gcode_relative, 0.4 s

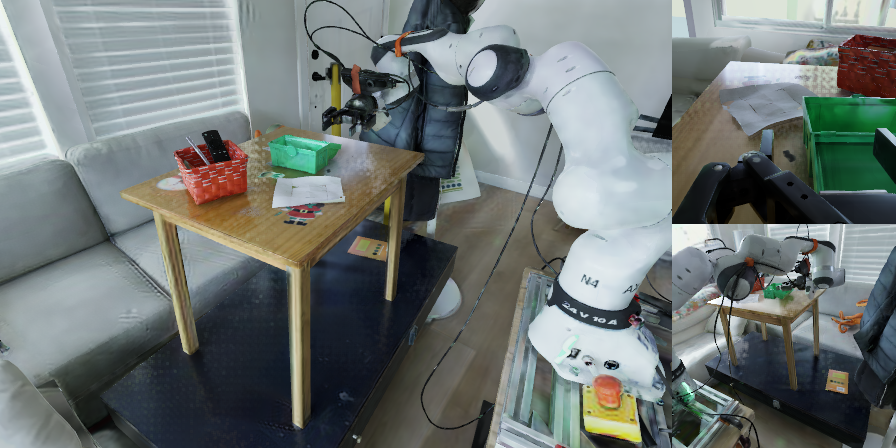R 622 -157 83, -5 98 -17, 100 5 4, 74. Camera 142 670 369, 43 -74 -52, -86 -51 0

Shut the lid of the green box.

G91 G1 X1.1 Y1.5 Z-20.2 A0.1 B0.0 C0.0 S23.8
